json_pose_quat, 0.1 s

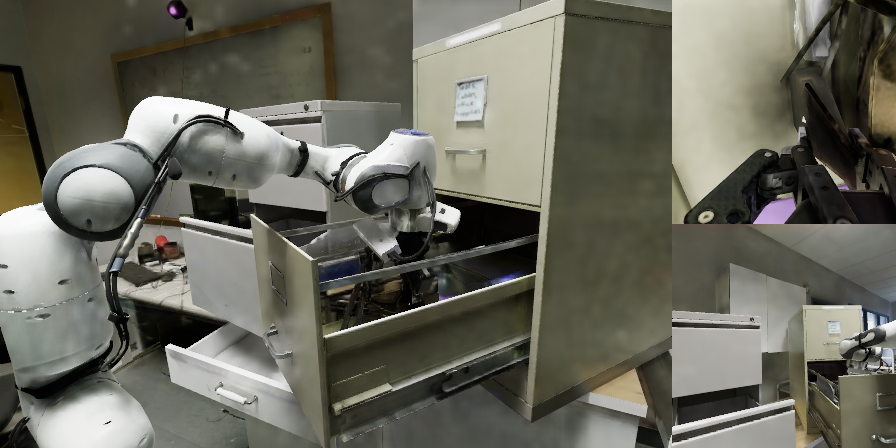R 528 -272 245, 20 8 -98, 62 76 19, 35. Camera -168 -551 589, 81 54 -24, 54 -84 -5
{"arm": {"position": [0.528, -0.272, 0.245], "rotation": [0.081, 0.337, 0.935, 0.071], "gripper": 0.035}}

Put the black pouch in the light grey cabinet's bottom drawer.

{"arm": {"position": [0.531, -0.277, 0.236], "rotation": [0.081, 0.328, 0.938, 0.072], "gripper": 0.000}}
